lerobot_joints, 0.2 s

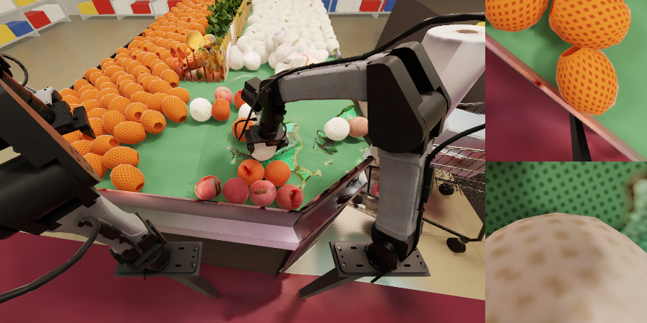R joints 40 116 89 -54 0 30, 320 -9 27, 12 9 -99, 17 -98 -7, 81. L joints 45 81 86 -78 5 15, 211 470 193, 25 14 -96, 50 -87 1, 94. Camera -121 36 511, 63 4 -78, 1 -100 -4
{"right_j1.pos": 39.5, "right_j2.pos": 115.6, "right_j3.pos": 88.9, "right_j4.pos": -54.4, "right_j5.pos": 0.2, "right_j6.pos": 29.6, "right_grip.pos": 86, "left_j1.pos": 45.4, "left_j2.pos": 81.4, "left_j3.pos": 86.2, "left_j4.pos": -78.5, "left_j5.pos": 5.3, "left_j6.pos": 14.6, "left_grip.pos": 100}

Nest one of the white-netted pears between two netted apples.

{"right_j1.pos": 39.5, "right_j2.pos": 116.1, "right_j3.pos": 86.4, "right_j4.pos": -51.8, "right_j5.pos": 0.2, "right_j6.pos": 30.2, "right_grip.pos": 81, "left_j1.pos": 45.4, "left_j2.pos": 81.4, "left_j3.pos": 86.2, "left_j4.pos": -78.5, "left_j5.pos": 5.3, "left_j6.pos": 14.6, "left_grip.pos": 100}
